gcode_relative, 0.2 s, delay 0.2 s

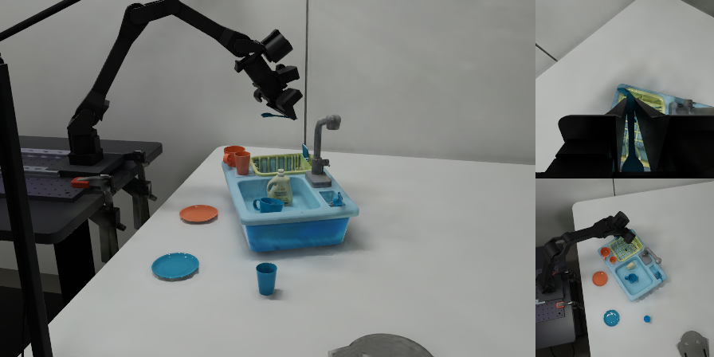R 484 236 224, 51 31 -81, 59 -80 6, 9. Camera 695 -1136 590, -18 91 -37, 98 20 0

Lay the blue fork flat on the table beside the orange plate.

G91 G1 X3.2 Y-29.0 Z-12.1 A0.4 B-0.2 C-3.2 S3.7
